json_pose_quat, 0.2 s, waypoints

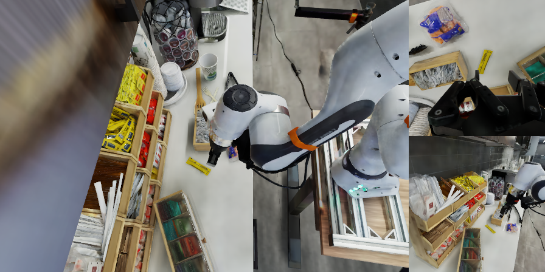R 494 42 181, 24 -2 -97, 19 98 3, 56. Camera 393 352 932, 17 -44 -88, -98 -14 -12
{"arm": {"position": [0.494, 0.042, 0.181], "rotation": [0.123, 0.094, 0.988, 0.002], "gripper": 0.056}}

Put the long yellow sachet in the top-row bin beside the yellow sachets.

{"arm": {"position": [0.530, 0.037, 0.149], "rotation": [0.104, 0.129, 0.986, 0.001], "gripper": 0.042}}
